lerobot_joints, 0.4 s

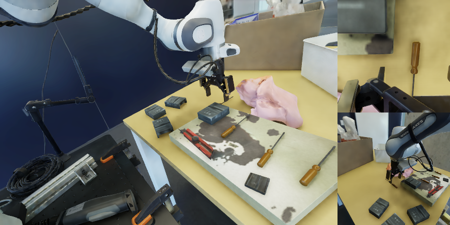R joints 19 60 -19 -72 22 130 -6, 746 75 48, 1 0 -100, -1 100 0, 87. Camera 294 -361 377, 39 78 -49, 81 -55 -22
{"j1.pos": 19.2, "j2.pos": 59.6, "j3.pos": -19.4, "j4.pos": -72.2, "j5.pos": 21.6, "j6.pos": 129.7, "j7.pos": -5.9, "grip.pos": 100}

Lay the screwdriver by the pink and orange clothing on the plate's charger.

{"j1.pos": 19.0, "j2.pos": 61.4, "j3.pos": -19.4, "j4.pos": -69.6, "j5.pos": 21.4, "j6.pos": 128.1, "j7.pos": -4.4, "grip.pos": 100}
